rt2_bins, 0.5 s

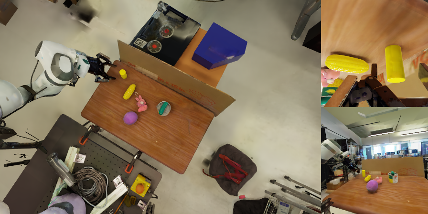R 636 205 60, 36 -58 -73, 85 53 0, 60. Camera 461 -167 1056, 15 8 -98, 54 -84 1

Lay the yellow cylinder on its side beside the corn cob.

0 128 128 129 127 128 129 82
